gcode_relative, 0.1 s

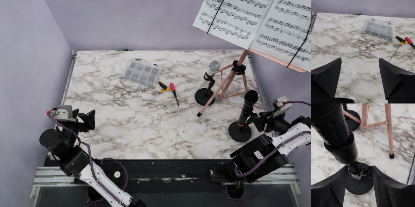R 207 -401 189, 85 38 -37, 42 -91 2, 44. L 204 324 252, 99 -15 -5, -14 -98 15, 67. Camera -169 47 963, 50 -1 -87, -1 -100 0

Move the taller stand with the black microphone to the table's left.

T1 G91 G1 X-0.2 Y0.2 Z-0.7 A0.0 B0.0 C0.0 S43.6
T2 G91 G1 X0.0 Y0.0 Z0.0 A0.0 B0.0 C0.0 S65.5
